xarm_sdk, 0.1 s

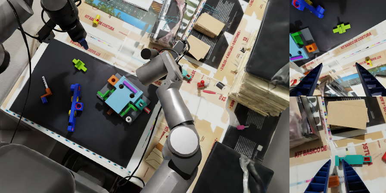R 593 -123 46, 49 -10 -87, -20 -98 0, 26. L 477 223 187, -3 -8 -100, 50 86 -8, 78. Camera 229 -168 971, 19 10 -98, 44 -90 0
right.set_servo_cartesian([593.5, -123.4, 45.6, 179.9, -29.9, -11.7])
right.set_gripper_position(220)
left.set_servo_cartesian([476.6, 223.4, 187.3, -175.2, 1.0, 150.2])
left.set_gripper_position(650)

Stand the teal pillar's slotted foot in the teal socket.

right.set_servo_cartesian([595.7, -125.2, 36.9, 179.9, -29.6, -11.7])
right.set_gripper_position(213)
left.set_servo_cartesian([476.6, 223.5, 187.4, -175.2, 1.1, 150.2])
left.set_gripper_position(639)
